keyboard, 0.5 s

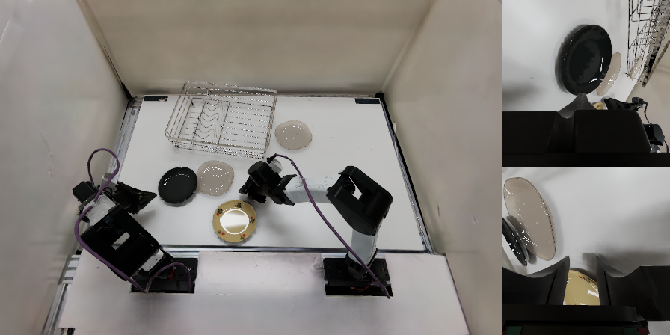R -26 916 442, -41 76 51, 77 59 -25, 35. L -352 861 405, 30 64 71, 40 -76 51, 0. Camera 943, -1 86 51, 100 1 0

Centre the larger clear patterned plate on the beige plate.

R> a12 f4 w10 i2 j2 x1
